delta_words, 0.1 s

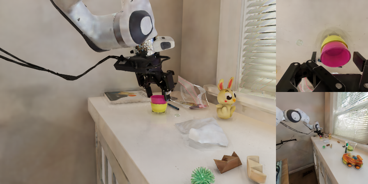R 72 185 809, 25 94 24, -71 0 70, 76. Camera 238, 0 20 98, 100 0 0

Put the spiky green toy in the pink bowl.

R up 25 near 5 tipaway 0 open 1
